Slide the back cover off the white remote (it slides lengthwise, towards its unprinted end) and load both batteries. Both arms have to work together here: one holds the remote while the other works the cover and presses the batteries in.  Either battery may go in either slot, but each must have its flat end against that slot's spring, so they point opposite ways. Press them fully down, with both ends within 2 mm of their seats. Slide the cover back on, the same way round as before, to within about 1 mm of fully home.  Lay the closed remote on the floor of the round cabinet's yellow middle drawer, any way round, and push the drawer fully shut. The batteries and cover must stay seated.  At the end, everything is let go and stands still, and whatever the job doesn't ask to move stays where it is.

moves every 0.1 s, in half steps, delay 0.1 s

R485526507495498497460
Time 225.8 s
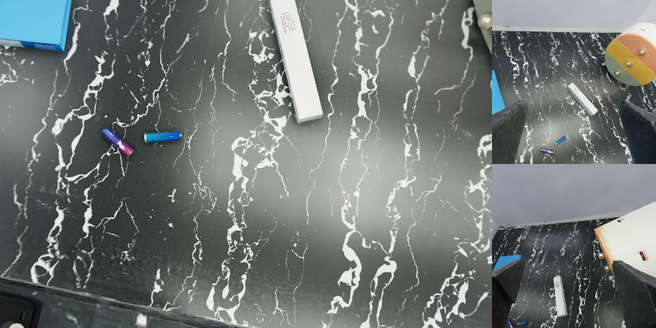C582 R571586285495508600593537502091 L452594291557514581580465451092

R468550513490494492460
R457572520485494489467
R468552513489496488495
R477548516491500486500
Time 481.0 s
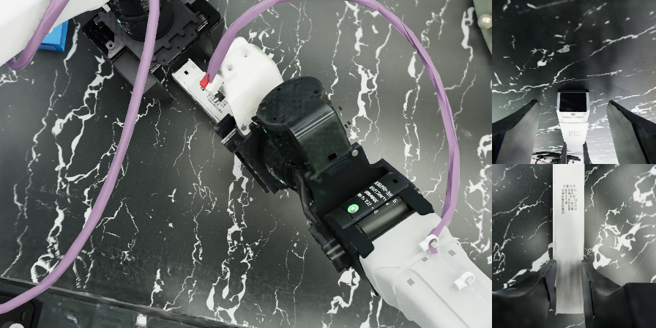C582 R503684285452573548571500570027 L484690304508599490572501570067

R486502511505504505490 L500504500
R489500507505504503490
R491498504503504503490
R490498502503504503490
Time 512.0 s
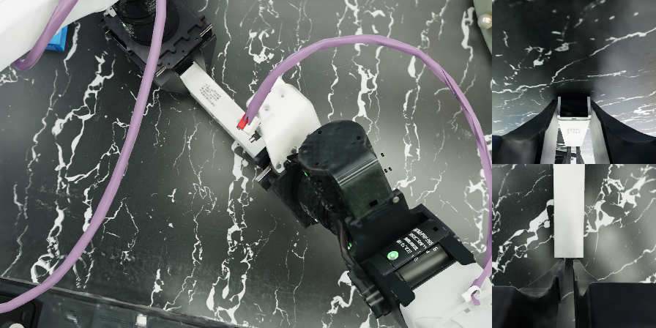C582 R511685276452573549572500570011 L485692303509599488571502570029

R475474532512498509500 L483532481494504512500
R476476530510500508500 L484532477492504510500
R478478528510498508500 L488532474490504509500
R478478528510498508500 L488532474490504509500
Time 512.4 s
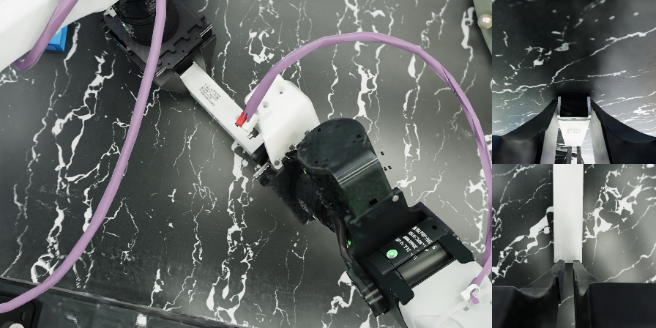C582 R511684278452571550572499570011 L485692303509599488571502570029

R478478528510500508500 L488532474490504509500
R479478525510498508500 L488532474490504509500
R479478525510500508500 L488532474490504509500
R480478527510500508500 L488532474490504510500
R479478525510498508500 L488532474490504509500
R479478525510500508500 L488530474490504509500
R481480523510500508500 L488532474490504509500
R486484518508500506500 L488532474490504509500
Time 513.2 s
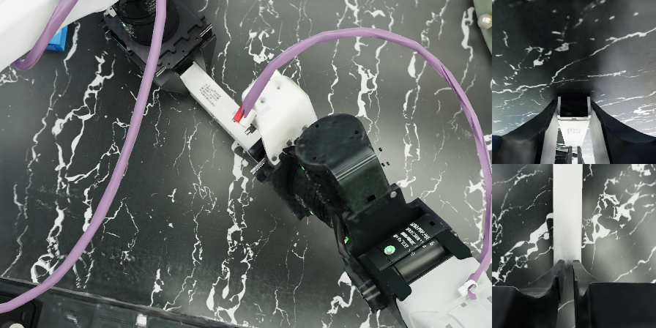C582 R509683280450569552571499570011 L485692303509599488571502570029

L488532474490504509500
R506510488495500497500 L488532474490504509500
R507512486493500495500 L488530474490504509500
R507514486493500495500 L488532474490504509500
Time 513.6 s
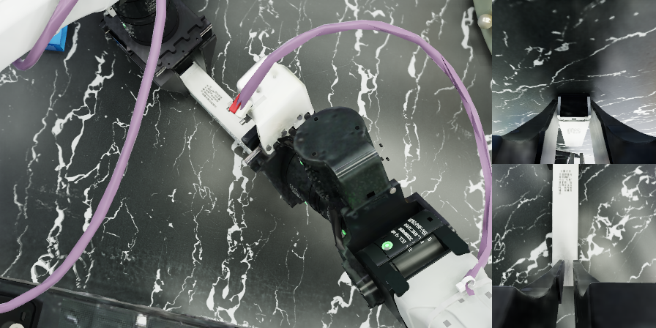C582 R507680283448565555571498570011 L485692303509599488571502570029

R508512488493500495500 L488532474490504509500
R508512488495500495500 L488532474490504509500
R506510490 L488532474490504509500
R505506493 L488532474490504509500
R505504495 L488532474490504510500
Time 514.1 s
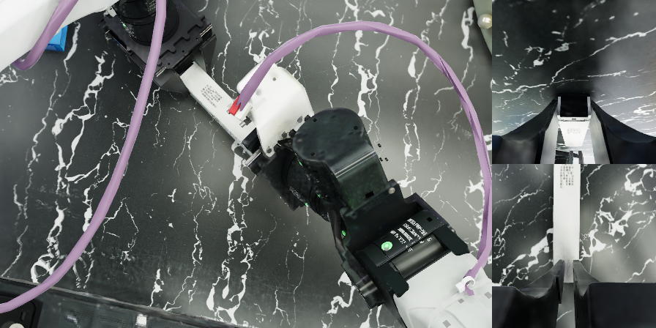C582 R507681282448567554571498570011 L485692303509599488571502570029

R503502497 L488532474490504510500
L488532474490504509500
L488532474490504509500
L488532474490504509500
R494502508498500498528 L481532482494504512500
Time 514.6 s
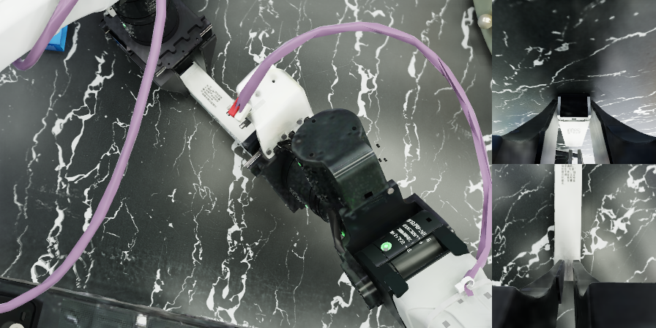C582 R508682281449568553571499570011 L485692303509599488571502570029

R485504514493502497528 L477532491497502513500
R485504516493502497521 L475532491497502513500
R482500519495502497500 L473532498501502514500
R488498517496504499500 L470532503502502516500
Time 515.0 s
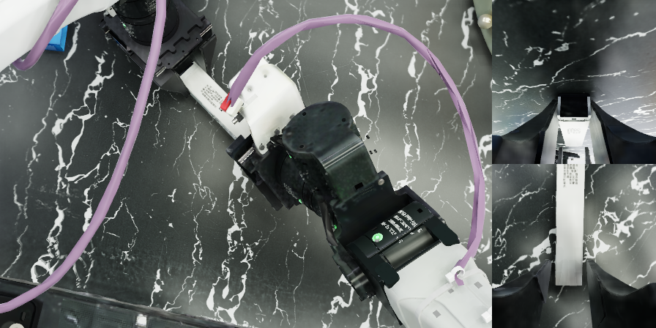C582 R506683282449570551571499571038 L485692303509599488571502570029

R489498517496504499500 L467532508504500518500
R491498516 L467532508504502518500
R495500513 L468532505504502518500
R494500512 L468532505504502518500
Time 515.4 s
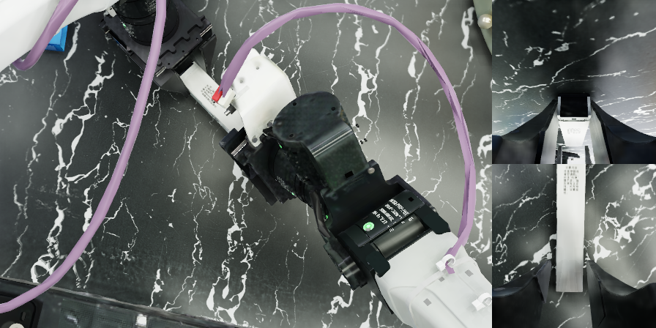C582 R505683283450571550571500571038 L485692303509599488571502570029

R496502511 L468532505504502518500
R494504512 L468532505504502518500
R494506512 L468532505504502518500
R494510512 L468532505504502518500
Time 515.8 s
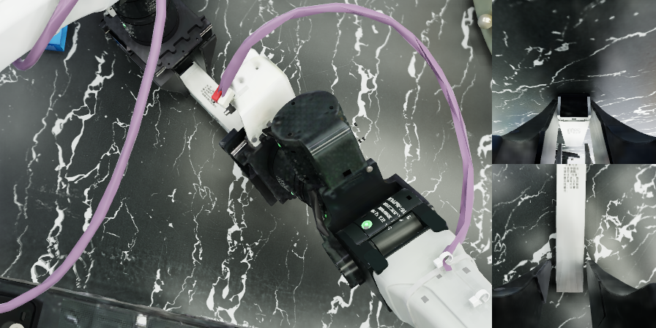C582 R505684283451572549571500571038 L485692303509599488571502570029

R495506513 L468532505504502518500
R495502513 L468532505504502518500
R495498513 L468532505504502518500
R493496514 L468532505504502518500
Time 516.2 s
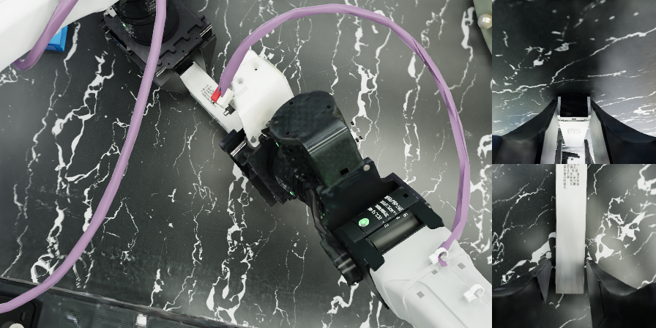C582 R505685282451572548571501571038 L485692303509599488571502570029

R495496513 L468532505504502518500
R495496513 L468532505504502518500
R494496512 L468532505504502518500
R496496509 L468532505504502518500
R497496507 L468532505504502518500
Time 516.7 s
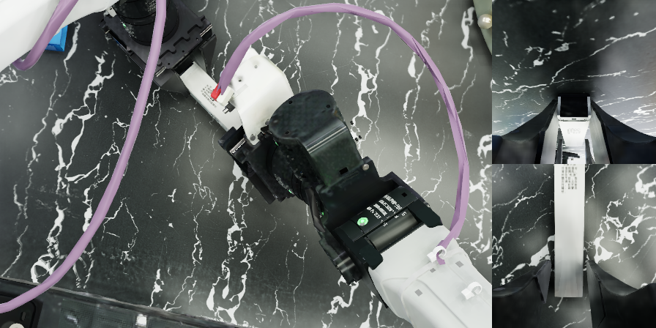C582 R505685283451572550571501570038 L485692303509599488571502570029

R497496505 L468532505504502518500
R499496504 L468532505504502518500
L468532505504502518500
L468532505504502518500
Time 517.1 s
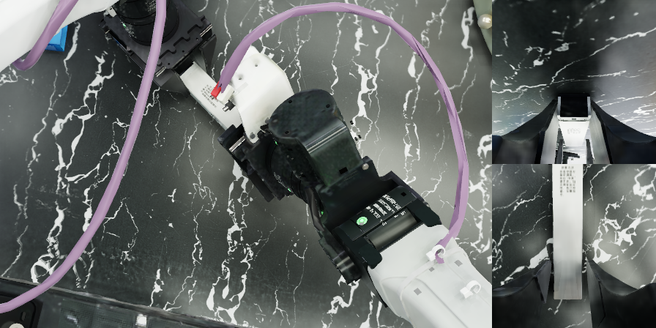C582 R505685284451571550572500570038 L485692303509599488571502570029

L468532505504502518500
L468532505504502518500
L468532505504502518500
L468532505504502518500
L468532505504502518500
L468532505504502518500
R500502498500500498462 L468534505504502518500
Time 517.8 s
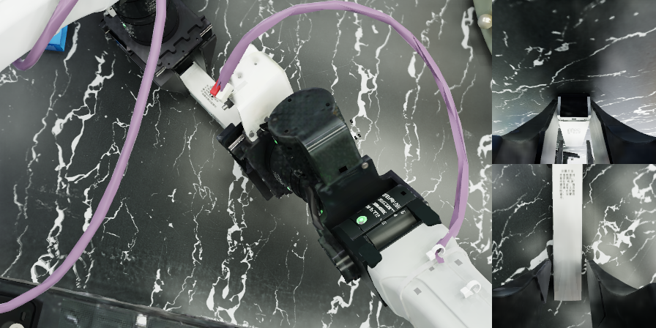C582 R504685284451571551572500570038 L485692303509599488571502570029

R497502497500500498462 L468532505504502518500
R499502496500500498474 L468532505504502518500
R499502496500500498474 L468532505504502518500
R499502496500498498474 L468532505504502518500
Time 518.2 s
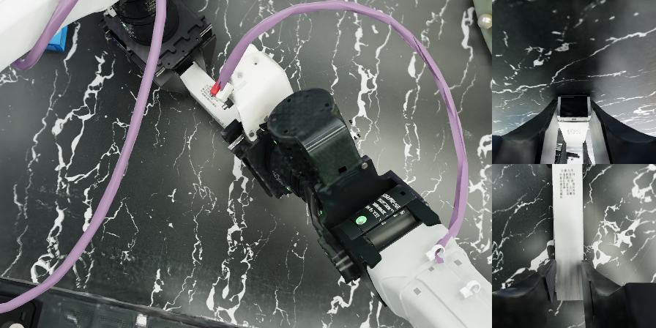C582 R504685284451571551572500569027 L485692303509599488571502570029

R499502496 L468532505504502518500
R499502496 L468532505504502518500
L468532505504502518500
L468532505504502518500
R499502496 L468532505504502518500
L468532505504502518500
L470532505504502518500
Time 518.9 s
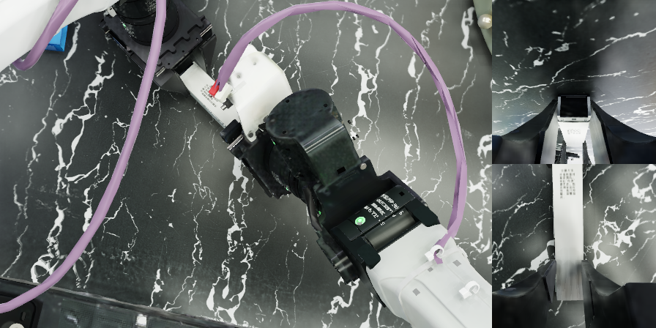C582 R504685284451571551572500569027 L485692303509599488571502570029

L470532505504502518500
L468532505504502518500
R499502496 L468532505504502518500
R497502497 L470532505504502518500
R499502496 L470532505504502518500
R499502496 L468532505504502518500
R499502496 L468532505504502518500
R499502496 L470532505504502518500
R499502496 L470532505504502518500
R499502496 L468532505504502518500
R499502496 L468532505504502518500
R499502496 L468532505504502518500
R499502496 L470532505504502518500
R499502496 L468532505504502518500
R499502496 L468532505504502518500
R499502496 L470532505504502518500
L470532505504502518500
L468532505504502518500
L470532505504502518500
L468532505504502518500
L468532505504502518500
L470532505504502518500
L470532505504502518500
L468532505504502518500
L470532505504502518500
L470532505504502518500
L468532505504502518500
L468532505504502518500
R502500498 L468532505504502518500
L470532505504502518500
L470532505504502518500
L468532505504502518500
L468532505504502518500
L470532505504502518500
L470532505504502518500
L470532505504502518500
L468532505504502518500
R502496498 L468532505504502518500
R502494498 L468532505504502518500
R502494498 L470532505504502518500
R502494498 L470532505504502518500
R502496498 L470532505504502518500
R500494498 L468532505504502518500
R500494498 L468532505504502518500
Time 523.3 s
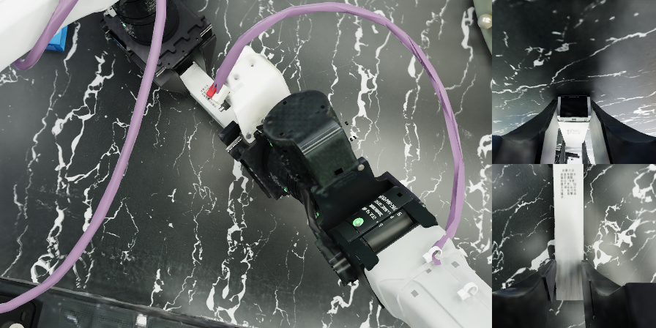C582 R504685284452571551572499569027 L485692303509599488571502570029

R500494498 L468532505504502518500
R500494500 L470532505504502518500
R498494502 L468532505504502518500
R497496505 L470532505504502518500
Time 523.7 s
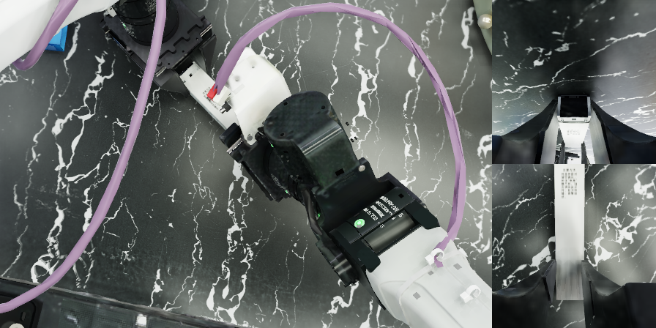C582 R504685283452572550572499569027 L485692303509599488571502570029

R497496505 L468532505504502518500
R497496505 L468532505504502518500
R497496505 L468532505504502518500
R497496505 L468532505504502518500
R497496505 L470532505504502518500
R497496505 L470532505504502518500
R497496505 L468532505504502518500
R497496505 L468532505504502518500
R497496505 L470532505504502518500
R497496505 L468532505504502518500
R497496505 L470532505504502518500
R497496505 L470532505504502518500
R497496505 L468532505504502518500
R497496505 L468532505504502518500
R497496505 L470532505504502518500
R497496505 L470532505504502518500
R497498505 L470532505504502518500
R497500505501500504490 L468532505504502518500
R497502505 L470532505504502518500
R497504505499500504490 L468532505504502518500
R499504504 L468532505504502518500
R499504504 L470532505504502518500
R499504504 L470532505504502518500
R499504504 L470532505504502518500
R499504504 L470532505504502518500
R499504504 L468532505504502518500
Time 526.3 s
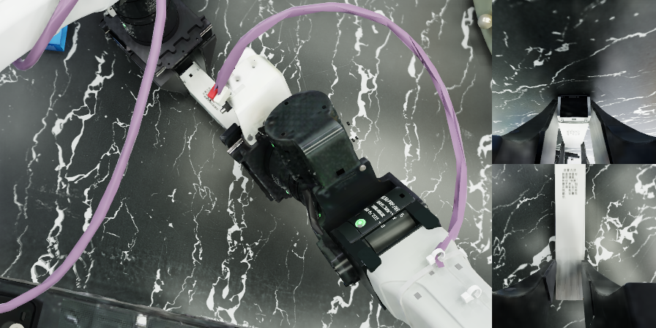C582 R504684283452572550572500570027 L485692303509599488571502570029

R499504504 L468532505504502518500
R498504502 L468532505504502518500
R500504500 L470532505504502518500
R502504500 L470532505504502518500
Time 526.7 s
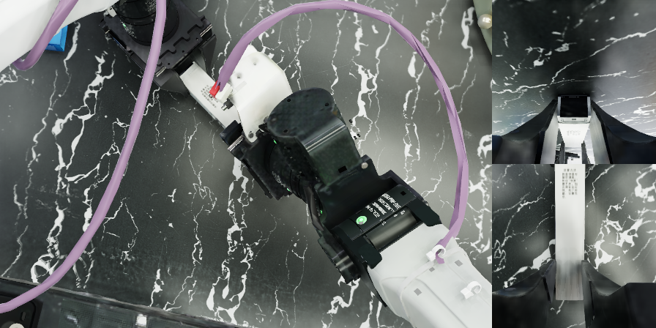C582 R504685284450571550572501570027 L485692303509599488571502570029

R502504500 L468532505504502518500
R504504499 L470532505504502518500
R503504497 L470532505504502518500
R503504497 L470532505504502518500
R503504497 L468532505504502518500
R503504497 L468532505504502518500
R503504497 L470532505504502518500
R503504497 L470532505504502518500
R503504497 L470532505504502518500
R503504497 L468532505504502518500
R503504497 L470532505504502518500
R503504497 L470532505504502518500
R503504497 L470532505504502518500
R503504497 L470532505504502518500
R503504497 L468532505504502518500
R505508495495502497490 L470532505504502518500
R508512492493502495490 L468532505504502518500
R510516490490502492490 L470532505504502518500
R513520485490502490490 L470532505504502518500
R514524482487502489490 L470532505504502518500
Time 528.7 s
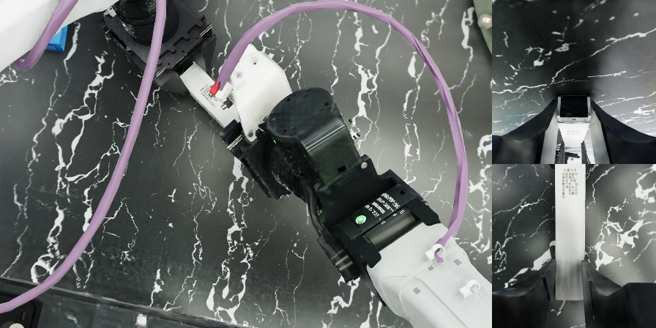C582 R504685284450571550572502570027 L485692303509599488571502570029

R518528480484500485490 L470532505504502518500
R516528480484500485490 L470532505504502518500
R516528480485500487490 L470532505504502518500
R518528480485500487490 L468532505504502518500
R516528480487500487490 L468532505504502518500
R516526480487500487490 L470532505504502518500
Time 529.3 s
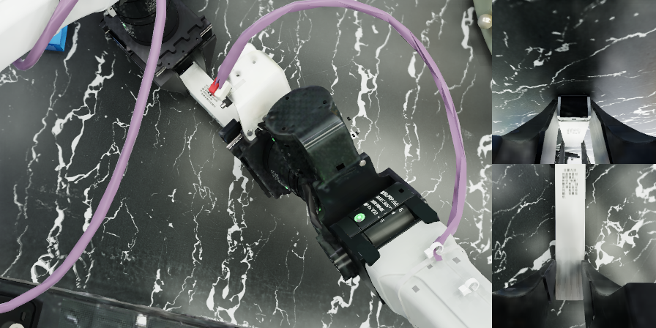C582 R504685284450571549572502569027 L485692303509599488571502570029

R516526480487500487490 L470532505504502518500
R516526480487502489490 L470532505504502518500
R516526480487502489490 L470532505504502518500
R516526480490502490490 L470532505504502518500
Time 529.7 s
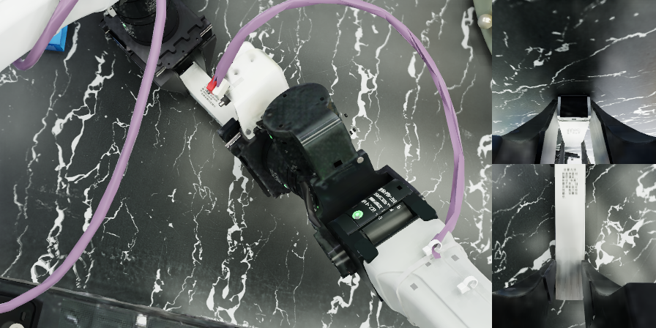C582 R504685284451572549572502569027 L485692303509599488572502570029

R516526480490500490490 L468532505504502518500
R516526480490500490490 L470532505504502518500
R516526482490500490490 L470532505504502518500
R515520484490500492490 L470532505504502518500
R513516487492500494490 L470532505504502518500
R512512489495500495490 L470532505504502518500
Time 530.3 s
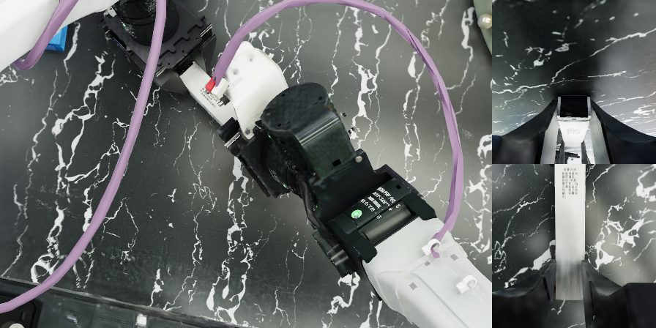C582 R504685284451573548572502569027 L485692303509599488572502570029

R509508494 L470532505504502518500
R507502496497500497490 L470532505504502518500
R506498499500500498490 L468532505504502518500
R506498499 L470532505504502518500
R506498499 L470532505504502518500
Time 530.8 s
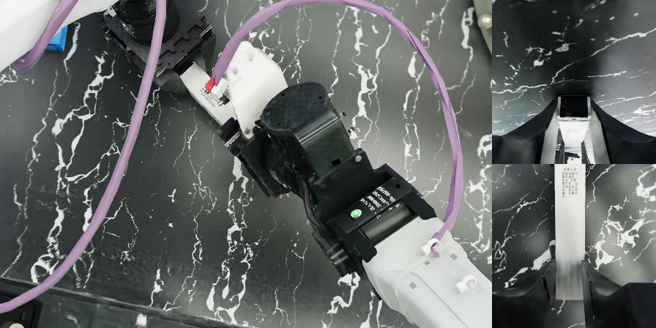C582 R504685284452573548572502569027 L485692303509599488572502570029

R506498499 L470532505504502518500
R506498499 L468532505504502518500
R506500499 L468532505504502518500
R506498499 L468532505504502518500
R506500499 L470532505504502518500
R506500499 L470532505504502518500
R506500499 L470532505504502518500
R504500499 L470532505504502518500
R504500499 L470532505504502518500
R503500497 L470532505504502518500
L468532505504502518500
L470532505504502518500
L470532505504502518500
L470532505504502518500
L468532505504502518500
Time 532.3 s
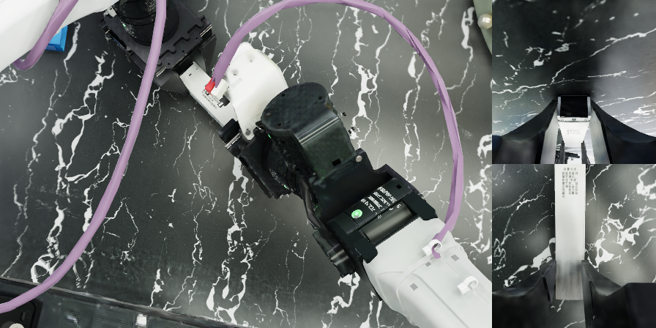C582 R504685283452574548572501570027 L485692303509599488572502570029

R500498502 L470532505504502518500
L470532505504502518500
L470532505504502518500
L470532505504502518500
L470532505504502518500
L470532505504502518500
L470532505504502518500
L468532505504502518500
L470532505504502518500
L470532505504502518500
R499498504 L468532505504502518500
R497500507 L470532505504502518500
R497500507 L470532505504502518500
R497500507 L470532505504502518500
R497500507 L470532505504502518500
R497500507 L468532505504502518500
R497500507 L470532505504502518500
R497500507 L470532505504502518500
R497500507 L470532505504502518500
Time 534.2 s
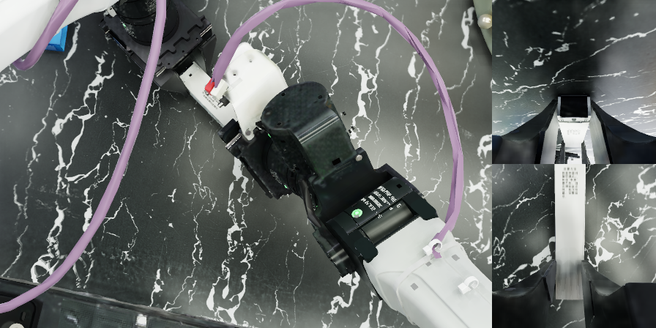C582 R504685283452574547572501570027 L485692303509599488572502570029

R497500507 L470532505504502518500
R497500505 L470532505504502518500
R497500505 L470532505504502518500
R497500505 L470532505504502518500
R494496510503500503490 L473532498502502516500
R491492512505500505490 L477532491499504515500
R487490515507500505490 L482532484497504513500
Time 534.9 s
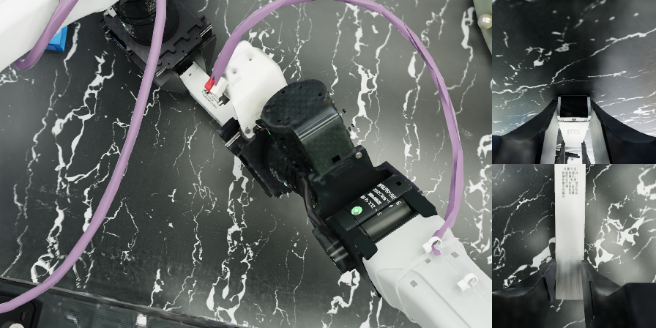C582 R504685284452574547571502570027 L485692303509599488572502570029

R485488516508500506490 L485532479494504512500
R486486518508500506490 L483532481494504512500
R484484518510500506490 L483532481494504512500
R482480520510500508490 L483532481494504512500
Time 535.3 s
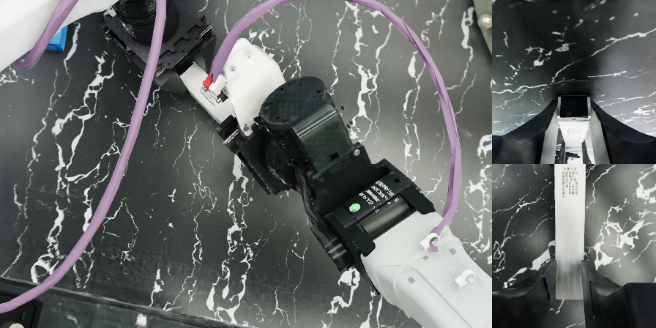C582 R504685284452574547571502570027 L485692303509599488572502570029

R479478523512500509490 L481532482494504512500
R476474528512500509490 L481532482494504512500
R476474528512500509490 L483532481494504512500
R477474526512500509490 L483532481494504512500
R479474523514500509490 L483532481494504512500
R481476523514500509490 L481532482494504512500
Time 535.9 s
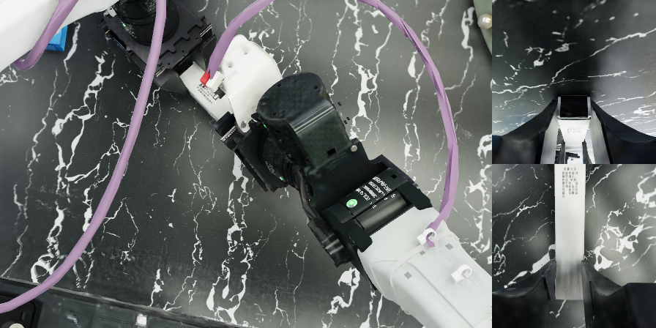C582 R503685285451574547571502570027 L485692303509599488572502570029

R482476520514500509490 L483532481494504512500
R483474522514502509490 L483532481494504512500
R482476520512502509490 L481532482494504512500
R484476522512502509490 L481532482494504512500
R486476522512502509490 L483532481494504512500
R486476520512500508490 L483532481494504512500
